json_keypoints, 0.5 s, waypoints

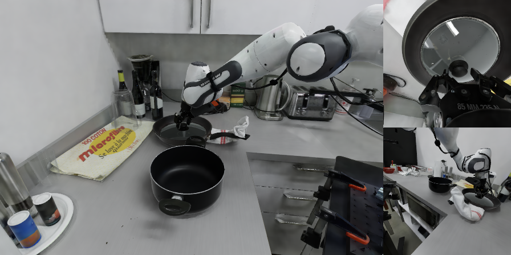R 842 -130 61, 30 -5 -95, 15 99 0, 67. Camera 277 540 497, 54 -71 -45, -79 -61 1
{"arm": {"points": [805.8, -124.4, 175.7, 835.2, -172.8, 61.4, 848.5, -87.0, 61.4]}}

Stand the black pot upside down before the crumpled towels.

{"arm": {"points": [779.1, -116.7, 280.1, 762.5, -154.9, 155.4, 810.3, -59.0, 166.1]}}
